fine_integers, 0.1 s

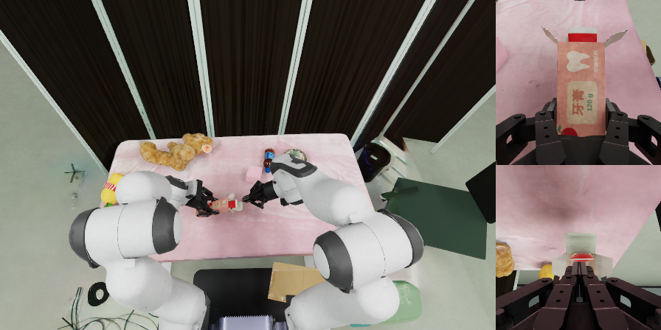R 396 12 200, -3 79 -62, -100 -5 -2, 1. L 387 148 134, 4 -74 -67, -100 -6 0, 43. Camera -116 16 1197, 57 0 -82, 3 -100 2
39636,1179,20024,-17345,16299,8287,140,38678,14783,13425,17837,-16822,7867,4350

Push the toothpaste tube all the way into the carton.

39756,2867,18061,-17190,16116,8680,5,38681,14791,13426,17854,-16820,7845,344
